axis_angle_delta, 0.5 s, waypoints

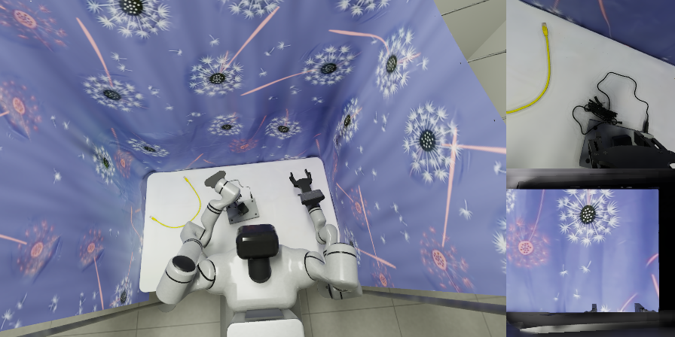R 428 -233 157, 95 15 -26, 15 -99 0, 66. L 333 99 111, 14 0 -99, 41 -91 6, 58. Camera -23 15 1324, 39 -2 -92, -8 -100 -1

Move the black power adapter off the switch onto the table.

left position: -1.5 -3.9 -1.1; rotation: -0.09 0.80 0.59 9.9; gripper: 5.8
